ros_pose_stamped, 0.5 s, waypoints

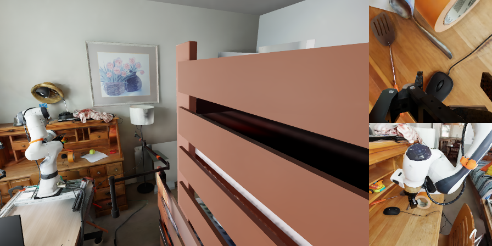R 597 98 126, 35 -35 -87, -66 57 -50, 79. Camera -1668 -699 1016, 92 -27 -28, -28 -96 0
pose: {position: {x: 0.5974, y: 0.0978, z: 0.1257}, orientation: {x: -0.397, y: 0.881, z: -0.240, w: 0.092}}
gripper: {position: 0.0789}

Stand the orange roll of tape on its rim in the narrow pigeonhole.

pose: {position: {x: 0.5519, y: 0.0453, z: 0.1455}, orientation: {x: -0.181, y: 0.965, z: -0.022, w: 0.190}}
gripper: {position: 0.0793}
